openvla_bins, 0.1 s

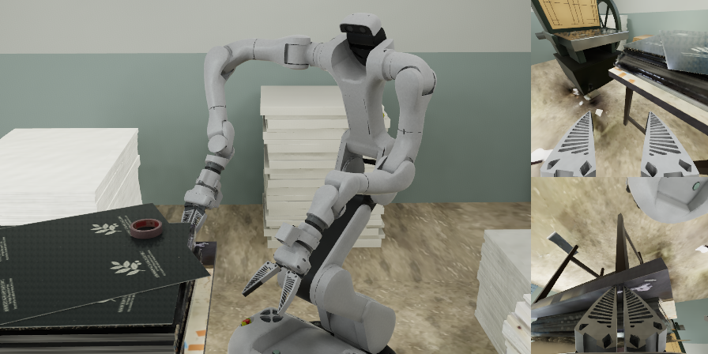R -264 201 1967, -34 89 -30, 87 17 -46, 11. L -7 327 1559, -56 78 -30, -70 -25 66, 119. Base. Camera 880, 0 -94 -34

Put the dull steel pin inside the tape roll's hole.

127 128 127 128 128 128 23 128 128 128 128 128 128 252 128 128 128
